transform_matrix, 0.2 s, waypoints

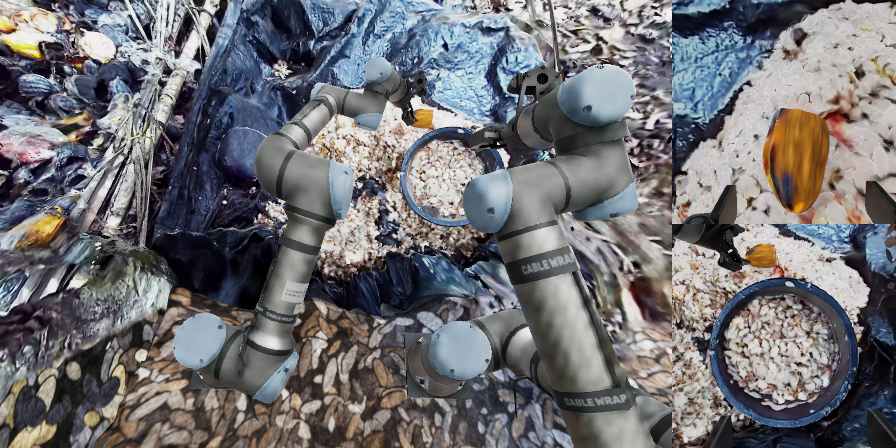R 375 -351 526, 50 -3 -87, -3 -100 1, 88. L 833 -260 215, 36 -51 -78, -93 -10 -36, 88. Camera -150 -32 1099, 50 3 -87, 4 -100 -1
right matrix: 0.868 -0.034 0.496 0.375 -0.024 -0.999 -0.025 -0.351 0.496 0.010 -0.868 0.526; gripper: 0.088
left matrix: -0.102 -0.926 0.364 0.833 -0.857 -0.104 -0.505 -0.260 0.506 -0.363 -0.783 0.215; gripper: 0.088

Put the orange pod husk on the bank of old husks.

left matrix: -0.099 -0.928 0.359 0.842 -0.857 -0.104 -0.505 -0.273 0.506 -0.358 -0.785 0.196
